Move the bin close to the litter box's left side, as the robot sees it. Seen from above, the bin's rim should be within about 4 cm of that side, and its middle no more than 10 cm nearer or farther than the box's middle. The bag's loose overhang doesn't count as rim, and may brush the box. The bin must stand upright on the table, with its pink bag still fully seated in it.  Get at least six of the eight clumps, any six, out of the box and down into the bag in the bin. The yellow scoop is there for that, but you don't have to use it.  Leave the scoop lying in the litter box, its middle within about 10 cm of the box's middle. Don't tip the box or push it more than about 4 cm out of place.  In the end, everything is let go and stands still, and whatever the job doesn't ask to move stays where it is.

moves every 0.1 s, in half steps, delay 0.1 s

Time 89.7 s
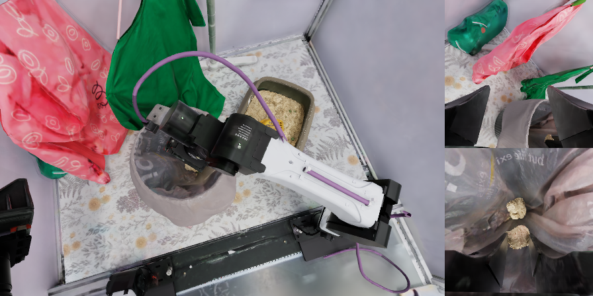C574 R481630281450584521543503590030 L412587251441530575550440562087

R450526508512490510500
R455520512512492510500
R459522513512494510500
R458520515512494510500
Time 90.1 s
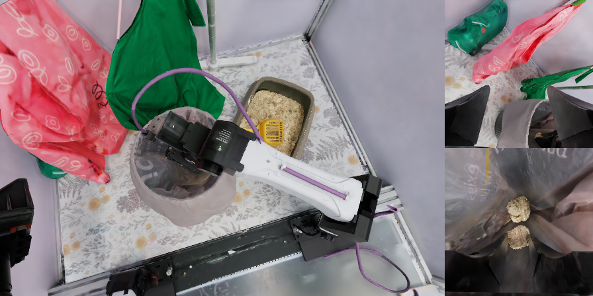C574 R479640280456588517541503591030 L412587251441530575550440562087

R458510515513494514500
R460502515514496515500
R460494515514496517500
R458488517516496517500
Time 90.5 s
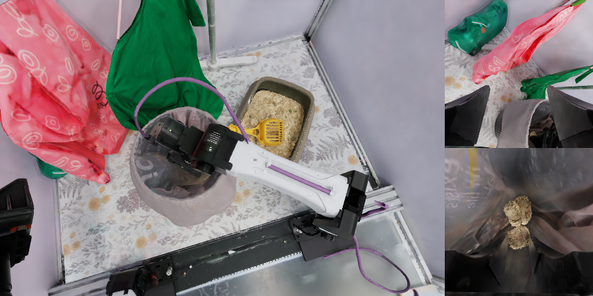C574 R480648280460591515541503591030 L412587251441530575550440562087

R458490517514496517500
R460492515514494517500
R462492516514494517500
R462490516514496517500
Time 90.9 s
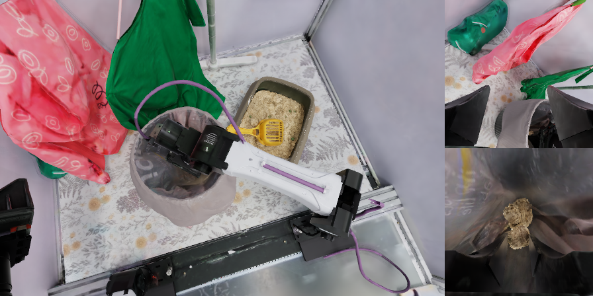C574 R479651280462591514541503591030 L412587251441530575550440562087

R460486515514496517500
R460480515516496517500
R460476515515494519500
R460472515515494519500
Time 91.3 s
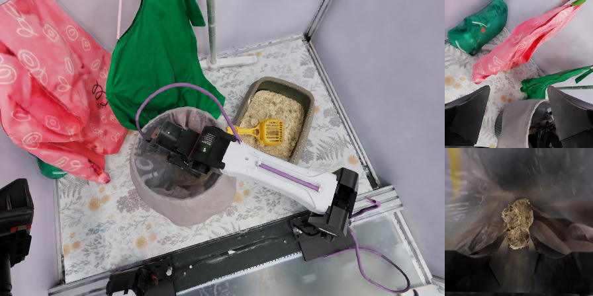C574 R479653280463592513541503591030 L412587251441530575550440562087

R461470518515496519500
R462470516515496519500
R462470516515496519500
R464470517515496519500
R469472514514496517500
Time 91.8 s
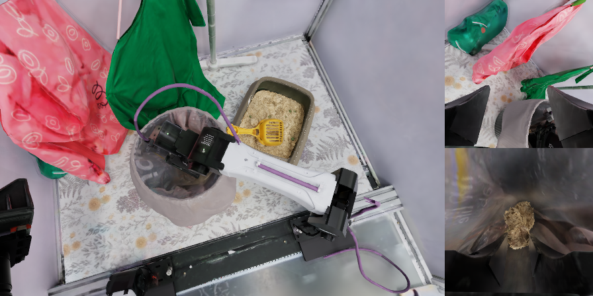C574 R478653280461591514540503592030 L412587251441530575550440562087

R477474514511498514500
R484478512509500511500
R493482508506502508500
R499484504503502505500
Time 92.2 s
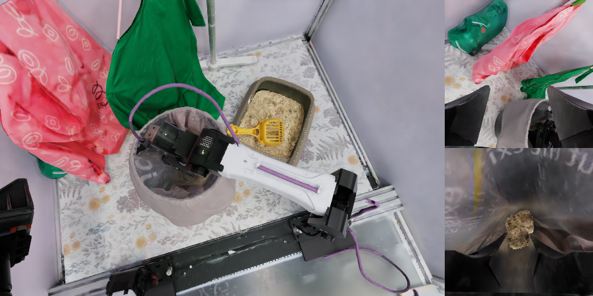C574 R474651281457589517538501592030 L412587251441530575550440562087

R504486501
R507490498
R507494498
R507498498
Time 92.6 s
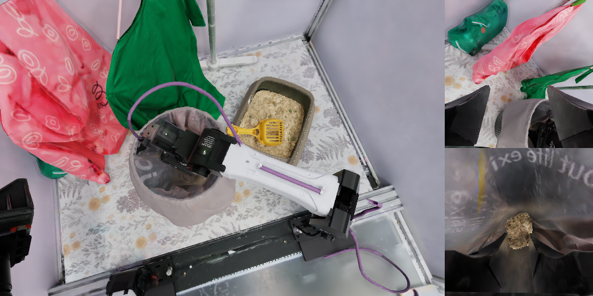C574 R473650282454587518538501592030 L412587251441530575550440562087

R505504497
R504506499
R504508499
R504508499
R504506499
R504508499
R504506499
